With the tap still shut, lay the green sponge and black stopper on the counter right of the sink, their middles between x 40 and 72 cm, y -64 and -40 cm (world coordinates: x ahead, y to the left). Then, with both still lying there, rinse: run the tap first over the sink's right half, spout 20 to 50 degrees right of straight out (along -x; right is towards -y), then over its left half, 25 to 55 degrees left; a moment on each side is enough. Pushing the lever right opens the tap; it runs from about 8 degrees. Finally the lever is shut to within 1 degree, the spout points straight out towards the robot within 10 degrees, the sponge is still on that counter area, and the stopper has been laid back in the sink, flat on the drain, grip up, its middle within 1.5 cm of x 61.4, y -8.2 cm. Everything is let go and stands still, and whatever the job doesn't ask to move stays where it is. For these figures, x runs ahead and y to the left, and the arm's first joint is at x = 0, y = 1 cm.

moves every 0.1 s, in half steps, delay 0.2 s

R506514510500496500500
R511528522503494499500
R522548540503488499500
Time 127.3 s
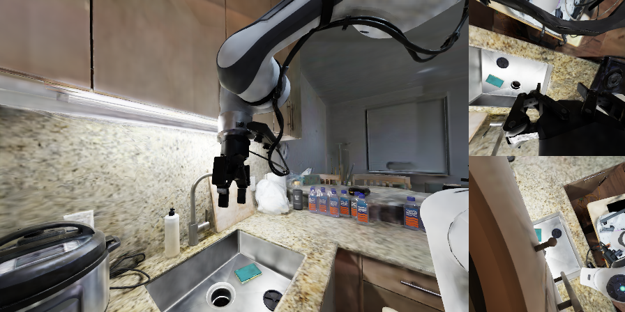C499 R499535338493597477457477413089e597452279

R530566556504484500500
R532568561504484500500
R534572565507482499500
R534572565507482499500
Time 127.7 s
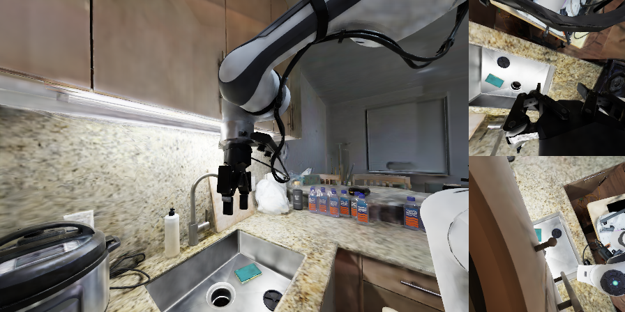C499 R502542343495597477461477411089e595452280

R535574567507480499500
R527554552507484499500
R526554554507484499500
R529558558507482499500
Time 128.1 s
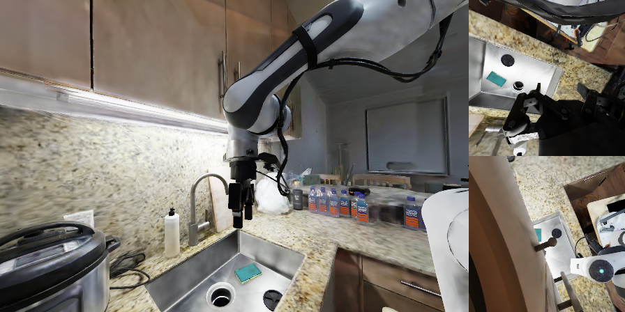C499 R507553351497598479467479408089e592451284

R532566564507480499500
R529554553504484500500
R529558553505484498500
R531560558507484499500
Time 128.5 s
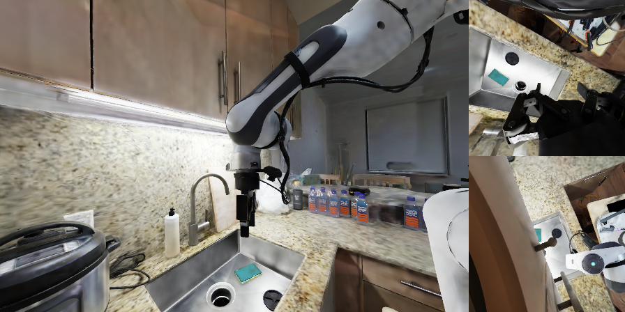C499 R510561357499598480474481405089e588450288

R534568565507480499500
R529554553505484498500
R531556554505484498500
R531560558507482499500
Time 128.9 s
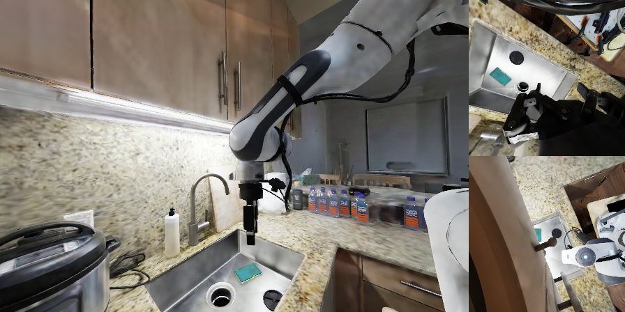C499 R514570364500598482480482404089e583449292

R533568567507480499500
R529554553505484498500
R531558554505484498500
R531560558507482499500
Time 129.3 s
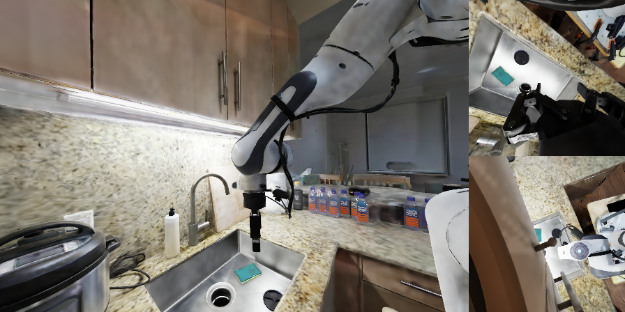C499 R518578370502599483487484402089e578449298

R533566567507480499500
R530552556505484498500
R529556558506484496500
R528558564505482498500
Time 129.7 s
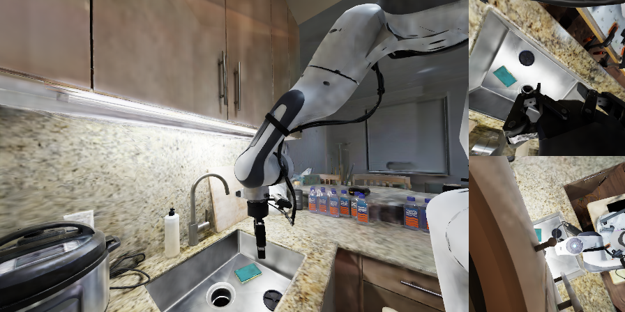C499 R522587376503599485493486401089e572450304

R531566572507480499500
R525552560505486498500
R524556562505486498500
R521560565504484500500
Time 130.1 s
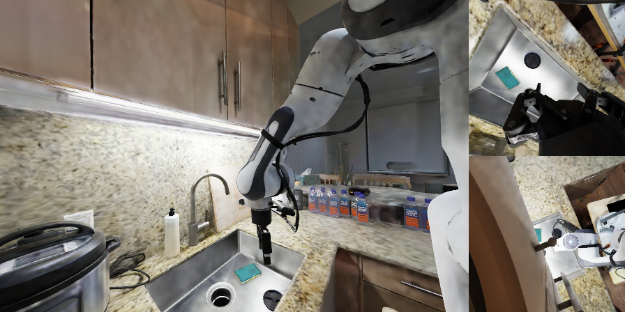C499 R527595383506599488501488401089e566452310

R524568571504482500500
R520554557504486502500
R520560557504486500500
R519564559504484502500
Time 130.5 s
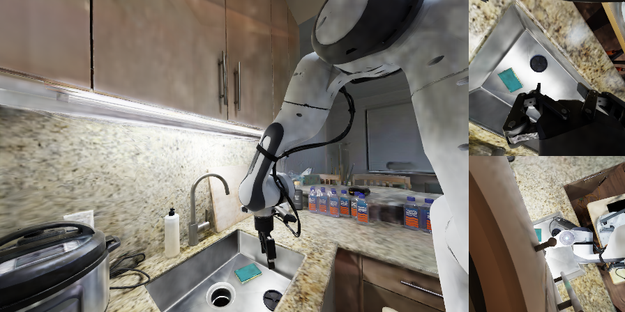C499 R531604390508599490508490401089e559456317

R519574564505482503500
R514560552504486502500
R510570546504486500500
R504578540504484500500
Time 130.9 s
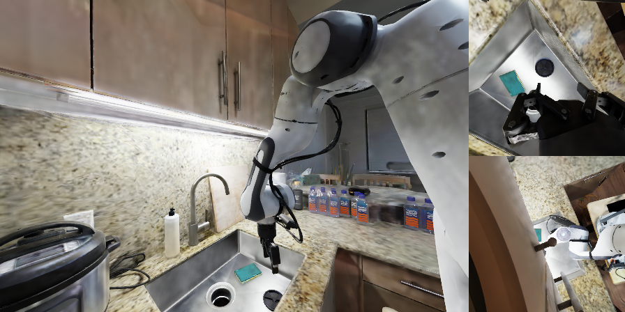C499 R534613396509599492514491401089e553461325

R502586539505482503500
R501570532504486502500
R500568527504488502500
R497560523504488502500
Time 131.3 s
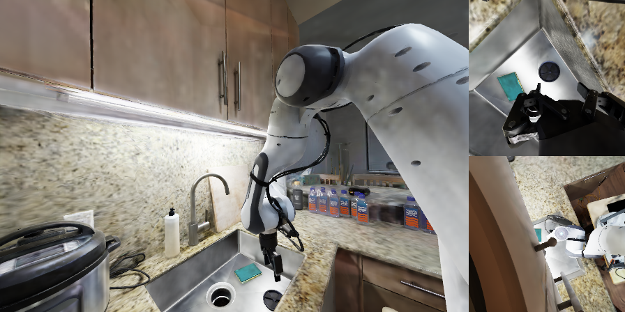C499 R536624399510599494521492403089e548467332

R492554520504488505500
R491548518504490505500
R494542517504492505500
R494530517503494504500
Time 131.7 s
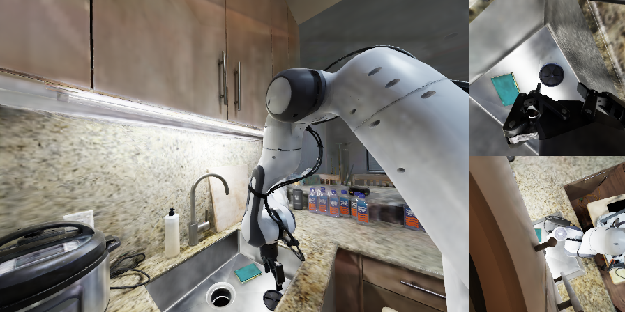C499 R536633400511599496527493404089e545473338

R494524517503494504500
R494520517503496504500
R493520514503496504500
R493520514503496504500
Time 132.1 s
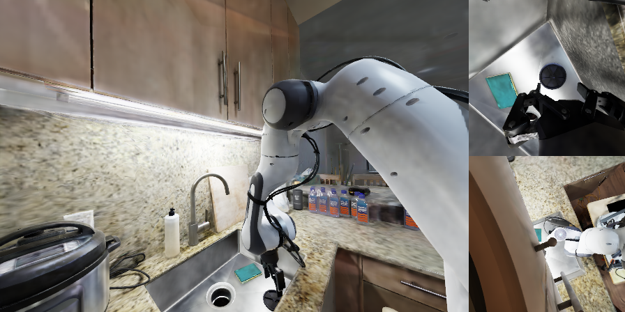C499 R537636400511599496529493404089e544476341

R494522512503494504500
R494518515503496504500
R494512515503496504500
R494506515
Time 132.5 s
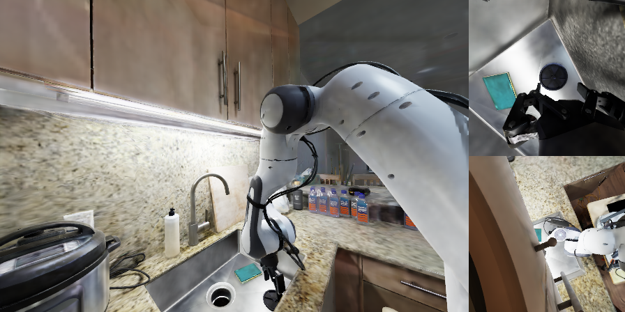C499 R536639400512599497530493405089e543478342

R494502515503498504500
R494500512
R494500512
R495500509
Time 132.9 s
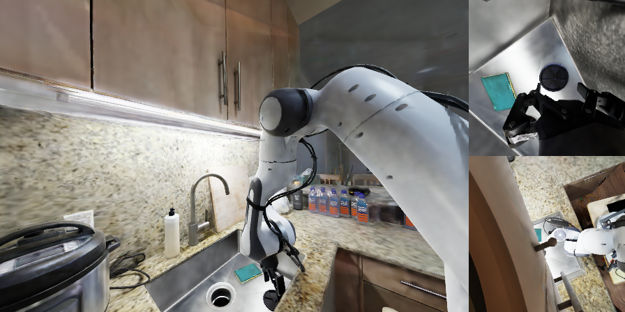C499 R536640401512599497531494405089e543478343

R499500506
R498500504
R499500502
hold
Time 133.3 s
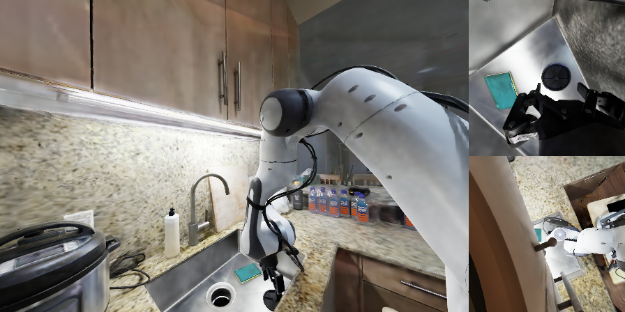C499 R536639402510599498531495405089e543479344

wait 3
R503514499
R505526498
R505538498
R507544499
R506542501502500501500
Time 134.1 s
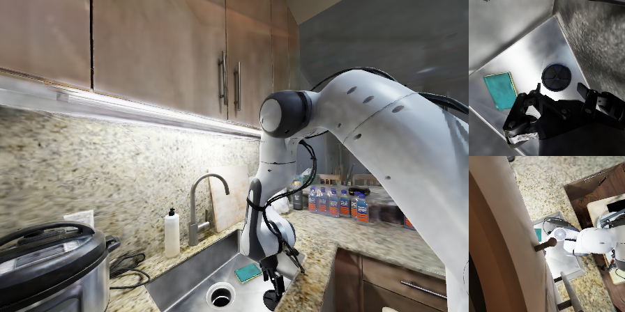C499 R536642402510599498531495405089e543480345

R504536502
R503528504
R501522503
R500520504
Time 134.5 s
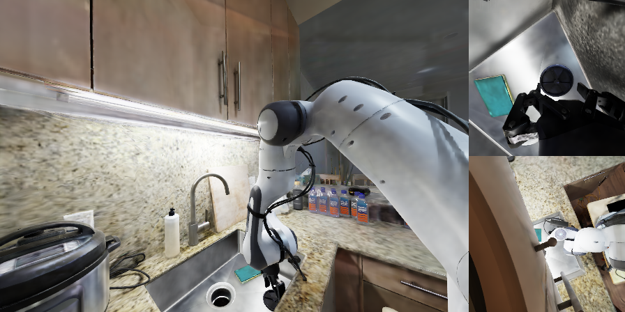C499 R537648401510599499531496405089e542485348

R498518504
R498518504
R499512502
R499508502
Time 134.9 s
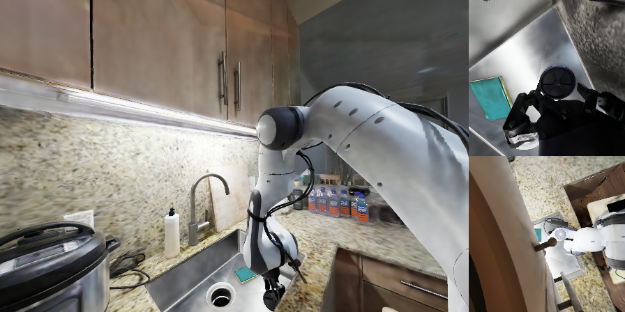C499 R537650401510599499531496405089e542487350

hold
hold
hold
hold
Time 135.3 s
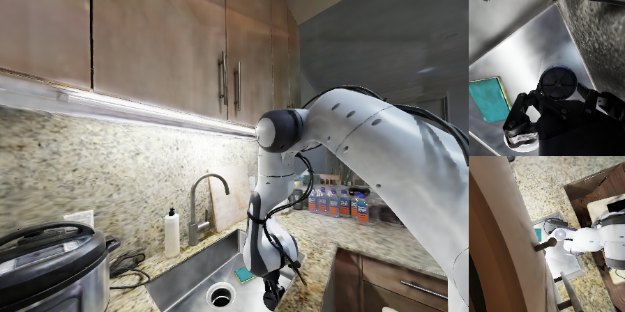C499 R537651402510599499531496405089e541488350

R500500500499502502460
R500500500499500502460
R502500501500500500460
R503500499500500500460
R503500499498500499460
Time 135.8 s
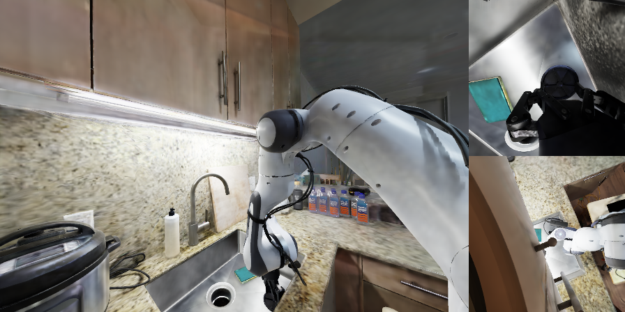C499 R537651402509600499531496405075e542488351

R503500499498500499460
hold
hold
R503482499
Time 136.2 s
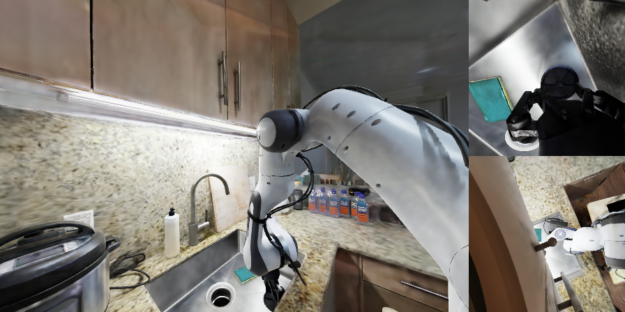C499 R537651402509600499531496405075e543486350

R503464499
R503424499
R504386497
R505348491498498499490
R506324483
R506360471
R507358465497496496490
